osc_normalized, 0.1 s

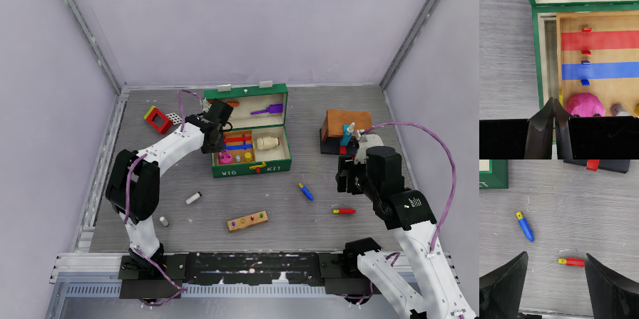R 208 -273 215, 76 7 -64, 9 -100 0, 59. L 374 124 103, 50 5 -87, 8 -100 -1, 0. Camera -159 17 955, 50 2 -87, 0 -100 -2

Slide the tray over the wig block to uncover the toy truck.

[0.000, 0.000, 0.000, 0.000, 0.000, 0.000, -0.35, 0.009, -0.095, 0.000, -0.001, -0.005, -0.001, 1.00]
